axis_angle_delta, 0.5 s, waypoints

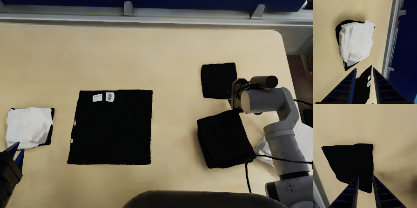R 569 -266 47, 50 0 -86, -86 0 -50, 29. L 313 490 98, 85 15 -50, 49 9 87, 37. Camera 137 14 889, 41 2 -91, 4 -100 0

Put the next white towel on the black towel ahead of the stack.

right position: -5.5 -2.6 7.6; rotation: -0.05 -0.86 -0.50 8.9; gripper: 3.0
left position: 0.0 0.0 0.0; gripper: 3.8
